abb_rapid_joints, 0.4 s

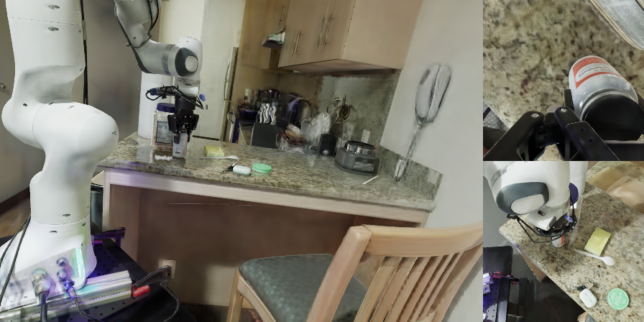R joints 18 -7 4 -132 0 126 101, 460 182 66, 1 0 -100, 99 15 1, 51. Camera -219 -652 319, 75 60 -27, 65 -74 16
MoveAbsJ [17.7,-6.9,3.9,-132.4,0.3,125.9,101.0], vmax, fine, tool0;
g_MoveTo 50.8;

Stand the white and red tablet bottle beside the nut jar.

MoveAbsJ [17.8,-6.8,3.7,-132.2,0.3,125.9,101.0], vmax, fine, tool0;
g_MoveTo 78.3;
